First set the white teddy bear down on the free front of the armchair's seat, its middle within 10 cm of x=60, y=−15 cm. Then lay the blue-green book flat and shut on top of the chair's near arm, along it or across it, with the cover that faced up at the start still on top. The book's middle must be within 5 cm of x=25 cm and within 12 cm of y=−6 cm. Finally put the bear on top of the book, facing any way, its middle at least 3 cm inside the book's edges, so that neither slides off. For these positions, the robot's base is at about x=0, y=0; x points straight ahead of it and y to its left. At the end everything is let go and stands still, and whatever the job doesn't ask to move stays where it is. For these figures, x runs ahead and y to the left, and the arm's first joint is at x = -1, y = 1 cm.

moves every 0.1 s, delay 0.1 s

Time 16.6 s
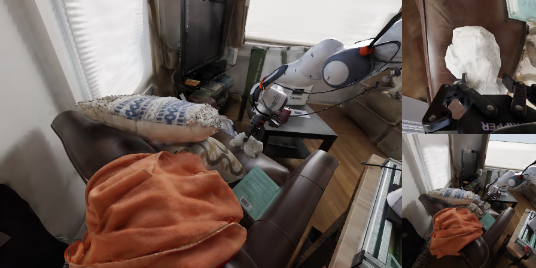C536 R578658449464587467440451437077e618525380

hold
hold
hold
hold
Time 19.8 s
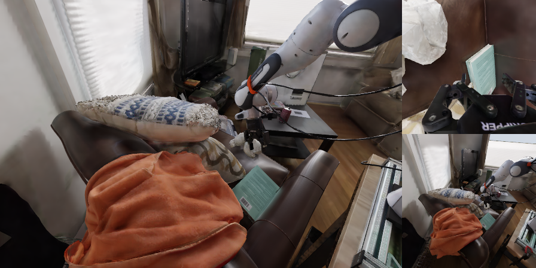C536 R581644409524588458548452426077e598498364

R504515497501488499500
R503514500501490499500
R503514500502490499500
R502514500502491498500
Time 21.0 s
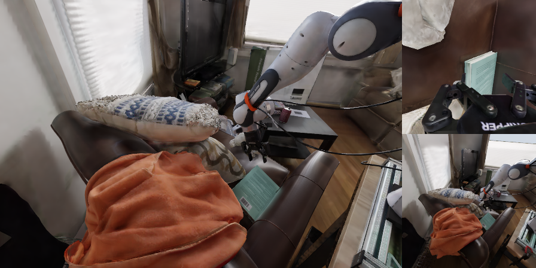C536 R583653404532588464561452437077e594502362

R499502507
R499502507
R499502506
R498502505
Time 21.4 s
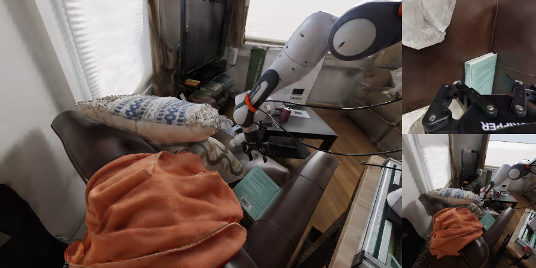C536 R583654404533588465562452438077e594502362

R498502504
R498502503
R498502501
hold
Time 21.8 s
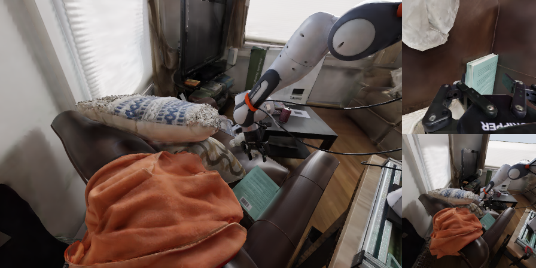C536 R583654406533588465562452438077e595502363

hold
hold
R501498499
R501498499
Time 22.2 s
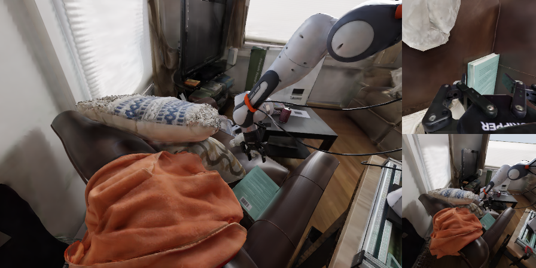C536 R582655405533588465562452437077e595504363

R501498499
R501498499
R501498499
R501498499
R504508496
R506515494
R507518493
R507521493
R505521495
R503520496
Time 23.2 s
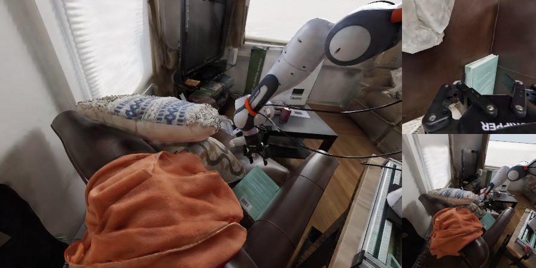C536 R585659403534587464561450438077e594506363

R502518498
R500514499
R500513500
R499512500
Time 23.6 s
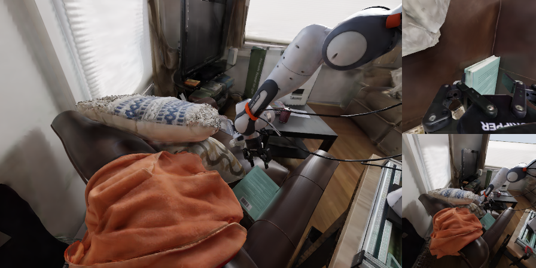C536 R587662402535587464561450438077e594508363

R498511500
R499511500
R499512500
R498510500
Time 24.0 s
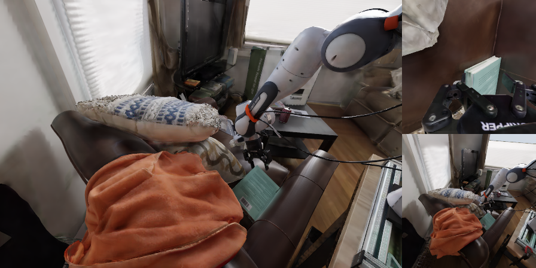C536 R587664401535587464561450438077e594509363

R498509501
R497507502
R497506502
R497506502
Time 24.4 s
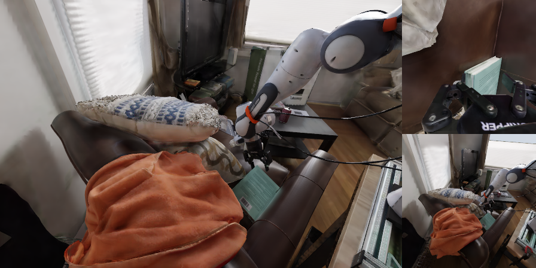C536 R587664401535587464561450439077e594509364

R497506502
R497505501
R498504500
R498502500
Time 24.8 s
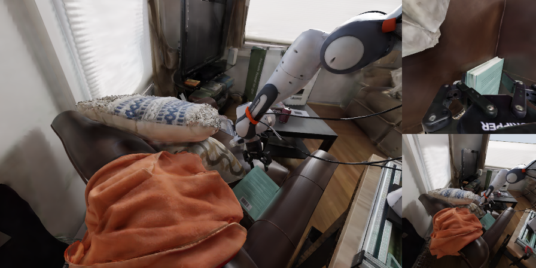C536 R587666401534588466562452438077e594510364

hold
hold
hold
hold
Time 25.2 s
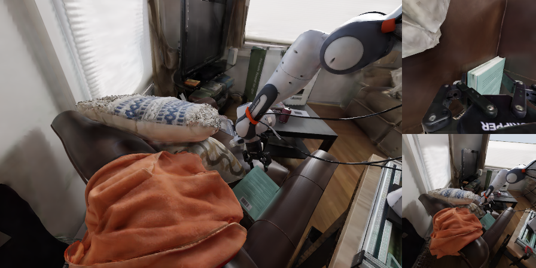C536 R587666401533588465561452437077e594510364

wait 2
R503499498
R505499496
R507499494
R509499492
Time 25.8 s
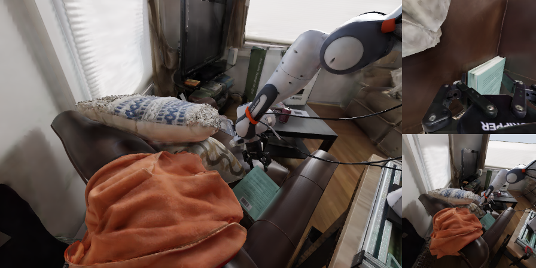C536 R587666401533588465562452437077e594510364

R510498491500499499500
R510498490
R510497490499499498500
R509496491498499497500
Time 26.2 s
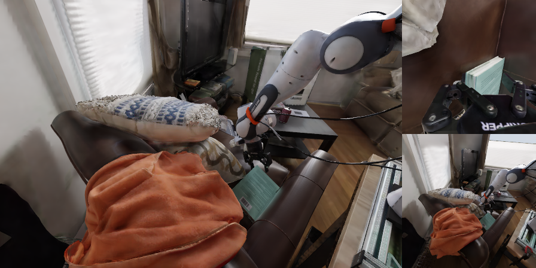C536 R588666400533588465561452438077e594510364

R508497492497499496500
R507498493495499494500
R507492493494499493500
R508487493493499491500
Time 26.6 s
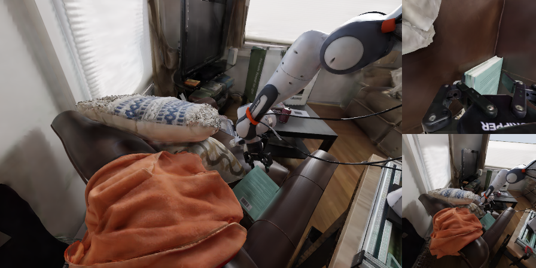C536 R588666399534586462561449439077e594510364

R511481493494499491500
R513477493494499491500
R517474490496498492500
R521470488497498493500
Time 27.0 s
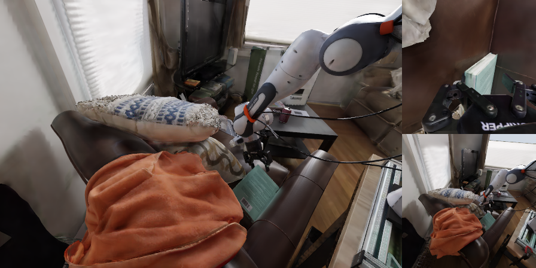C536 R587663398536583458559444442077e594510364

R524468484499498494500
R528465480500498495500
R531465476502498497500
R534466472504498499500
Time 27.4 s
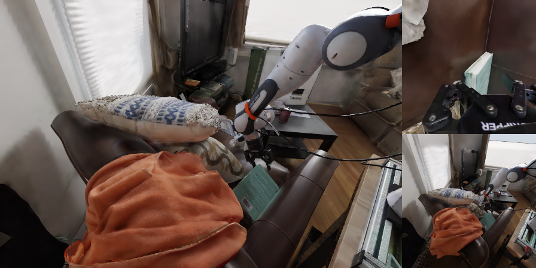C536 R588659397536584459559445441078e595505363

R535467469505498500500
R534469467505498501500
R528474465504498501500e506452485
R523477463503498501500e505459485
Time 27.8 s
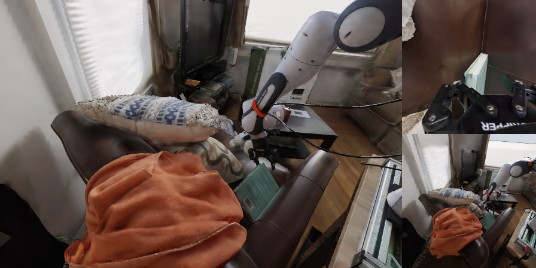C536 R591655394532588466562453437078e595496361

R512482458502498500500
R501487454502498499500
R492490452502498498500
R486491455502499498500
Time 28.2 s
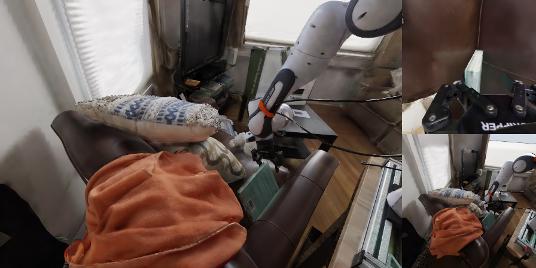C536 R590653386530590469564457437077e595491358

R486491461502500498500
R491490471
R494490477502501498500
R496490482502501498500
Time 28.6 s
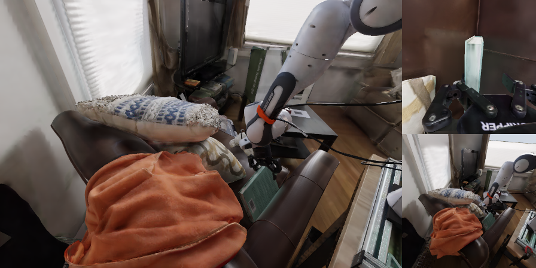C536 R585654378531590470565457438077e591490354

R496490483502501498500
R497490483
R497490484502501499500
R497490484
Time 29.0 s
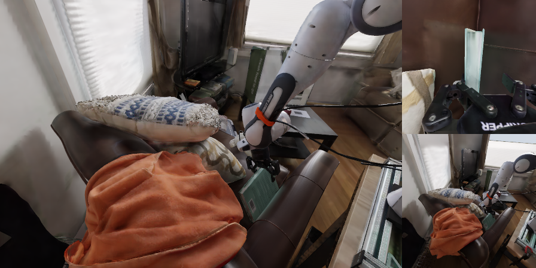C536 R582654376531591471565457437077e590490352

R498490485
R498490485
R501490487
R502490489
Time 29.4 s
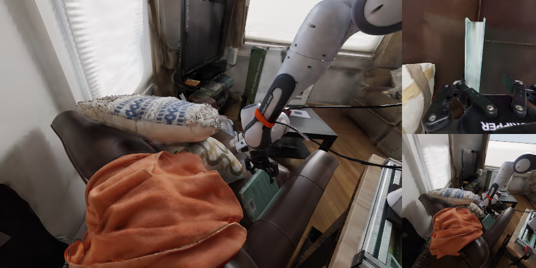C536 R580654374531591472566458437077e590489351

R504490491
R505490491
R505490491
R505490491
R504491492
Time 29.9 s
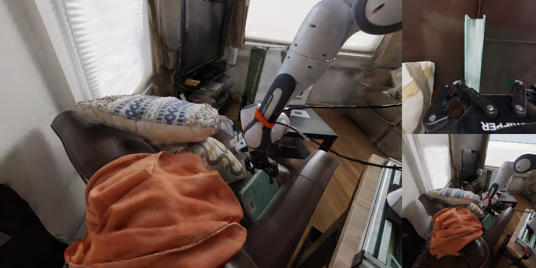C536 R580654373531591472565458437077e589489350

R504492494
R503495497
R502498500
R501500503
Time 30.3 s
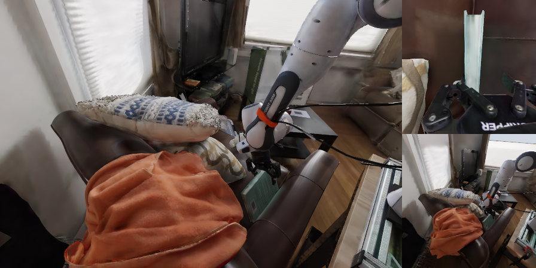C536 R581651371532590472564457436077e590487349

R500502505
R500502505
R500502505
R499502504
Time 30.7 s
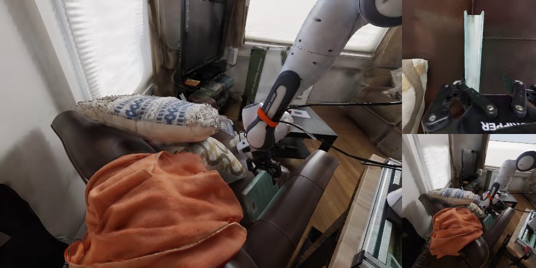C536 R581651371532591472564458436077e590486349

R499502503
R498502502
R498502502
R498502502
R499502501
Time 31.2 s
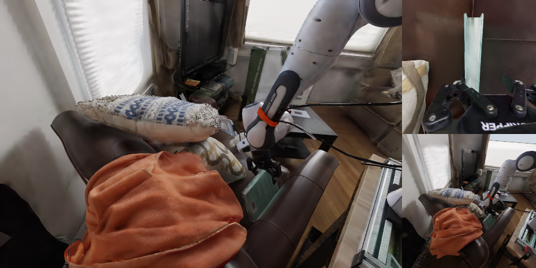C536 R581651372532591472564458436077e590486349

R499503500
R500503500
R500503500
R501502499
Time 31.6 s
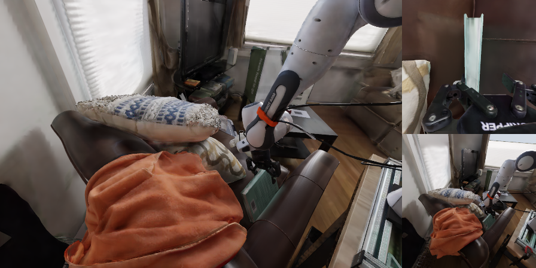C536 R581651372532591473564458436077e590486349

R501502499
R501501499
R501501499501500501460
R500501500502500502460
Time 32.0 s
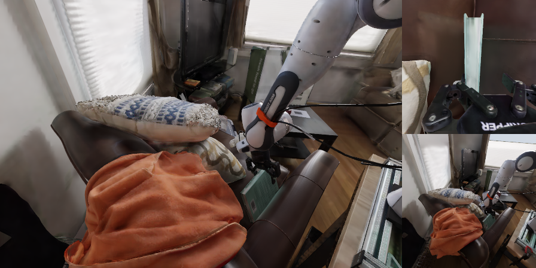C536 R581652372532591473564458436074e589487349

R499501500503500503460
R500501499503500503460
R501501498503500503460
R502500497503500504460
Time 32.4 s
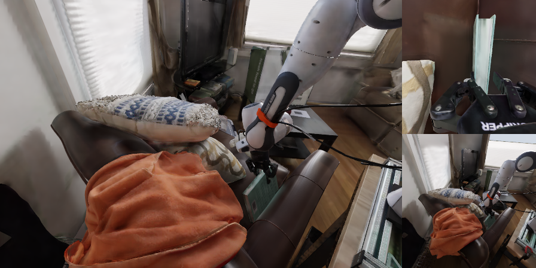C536 R580652374530592475565462435035e589487349

R502499497502500503464
R502499496501500502473
R500485501499500501473
R497471506496501499473
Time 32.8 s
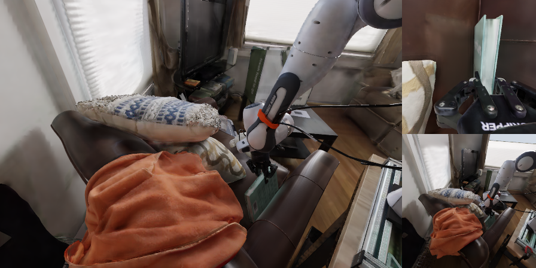C536 R580653374529593477566463434026e589486348

R495456511493501498490
R493441516491501496490
R496427521488501493490
R499420523486501491490
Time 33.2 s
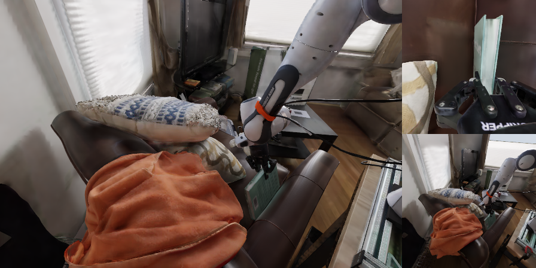C536 R578644377533590470563455436026e591483348

R506415525485500488490
R511414526484500486490
R516419526483499484490e519492517
R518423525482499483490e515502521
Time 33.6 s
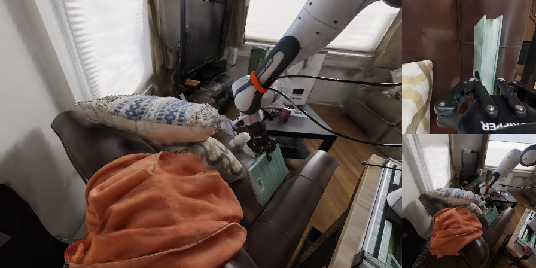C536 R580621382544578456555438444026e595478350

R525443519482500482490
R529462513481500481490
R536487505481500480490
R540504500480500479490
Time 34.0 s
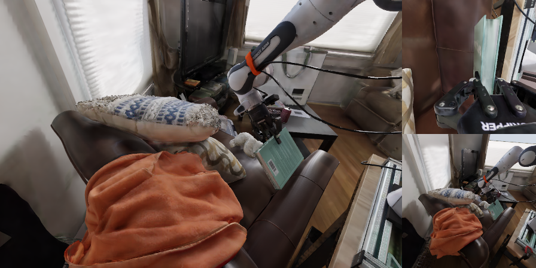C536 R587607385555561442542420456026e597483355

R543515498480501479490
R544517497479501479490
R545516498479501479490
R544513499480501480490
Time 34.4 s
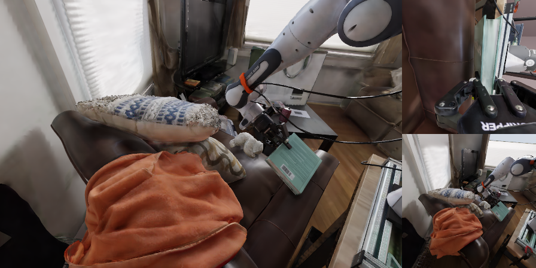C536 R600614381563536431524407473026e595500362

R541511501481501481490
R535507502483501483490
R530504504486500486490
R521499506490500490490
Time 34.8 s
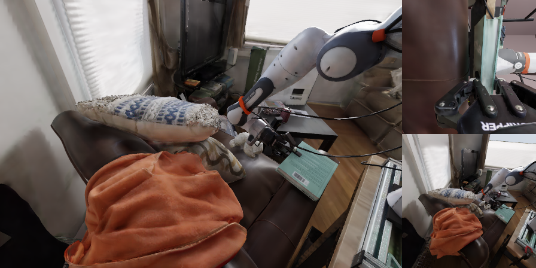C536 R611620377566513426508401489026e596517366

R516496506493499493490
R512494505495499495490
R511492504496499496490
R511491503496499496490
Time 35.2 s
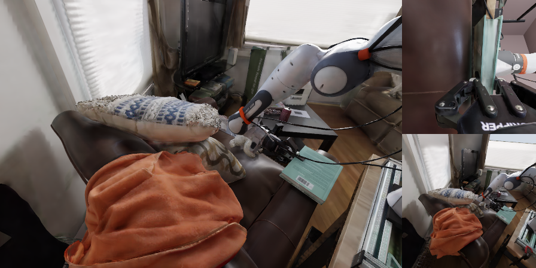C536 R614624376566508425504400493026e597525367

R511491503496500496490
R512491503496500497490e509502508
R512491502496500497490e509501508
R512491502496500497490
